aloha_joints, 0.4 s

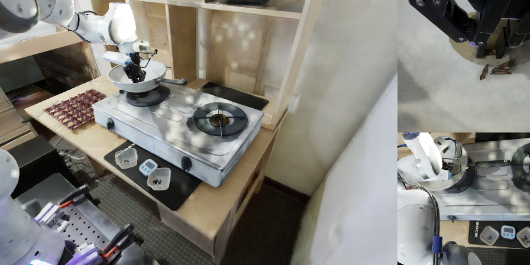R joints 40 40 -19 -83 14 121 15, 653 303 154, -1 0 -100, 2 -100 0, 20. Camera 101 -466 624, 61 44 -65, 58 -81 -1
[0.691, 0.703, -0.337, -1.440, 0.245, 2.104, 0.265, 0.23]

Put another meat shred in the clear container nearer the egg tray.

[0.689, 0.716, -0.334, -1.438, 0.249, 2.119, 0.263, 0.22]
